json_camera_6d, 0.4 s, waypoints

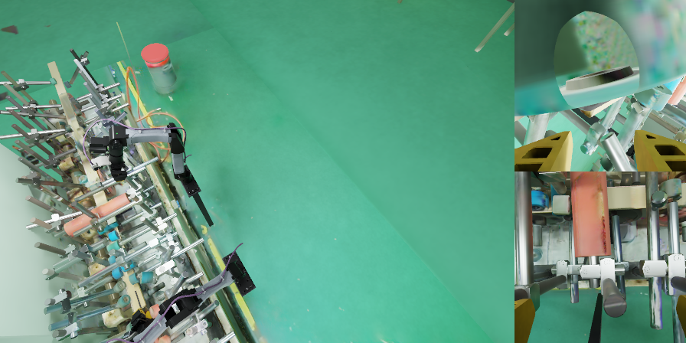R -685 2 1223, -39 65 65, -53 -74 42, 93. L -521 646 1161, -44 -34 83, -58 -60 -55, 37. Camera 2270, 0 -48 -88
{"right": {"position": [-0.685, 0.002, 1.223], "rotation": [-0.753, 0.175, -0.634, -0.528, -0.737, 0.422], "gripper": 0.093}, "left": {"position": [-0.521, 0.646, 1.161], "rotation": [-0.689, 0.721, -0.069, -0.578, -0.605, -0.548], "gripper": 0.037}}

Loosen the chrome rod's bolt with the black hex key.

{"right": {"position": [-0.685, 0.002, 1.223], "rotation": [-0.753, 0.175, -0.634, -0.527, -0.737, 0.423], "gripper": 0.093}, "left": {"position": [-0.530, 0.645, 1.166], "rotation": [-0.605, 0.796, -0.012, -0.646, -0.500, -0.577], "gripper": 0.036}}
